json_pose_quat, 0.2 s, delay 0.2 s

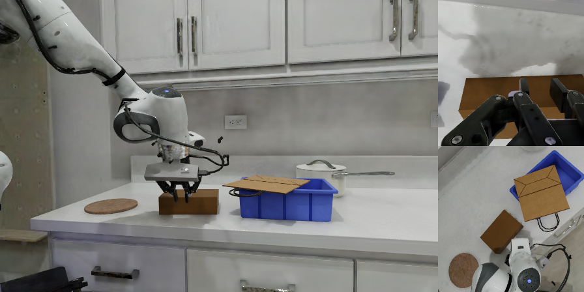R 492 15 69, 30 38 -88, -75 66 3, 26. Camera 104 -696 267, 60 80 -5, 80 -60 -2
{"arm": {"position": [0.492, 0.015, 0.069], "rotation": [0.220, -0.397, 0.884, 0.114], "gripper": 0.026}}

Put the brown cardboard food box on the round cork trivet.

{"arm": {"position": [0.505, 0.013, 0.066], "rotation": [0.232, -0.412, 0.875, 0.108]}}
